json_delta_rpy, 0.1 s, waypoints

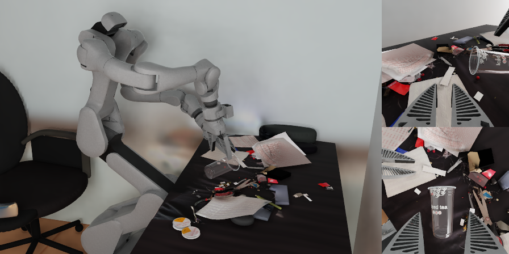R 499 0 111, 14 21 -97, 83 -56 0, 103. L 489 198 38, 77 -36 -53, -45 -89 -5, 34. Camera 967 -1665 860, -32 88 -34, 94 34 0

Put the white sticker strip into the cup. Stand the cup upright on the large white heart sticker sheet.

{"right": {"position": {"x": 0.1, "y": 0.0, "z": 0.1}, "rotation": {"roll": 0.1, "pitch": 0.0, "yaw": 0.0}, "grip": 0.87}, "left": {"position": {"x": 1.1, "y": -1.2, "z": 1.9}, "rotation": {"roll": -0.9, "pitch": -0.1, "yaw": 0.7}, "grip": 0.30}}
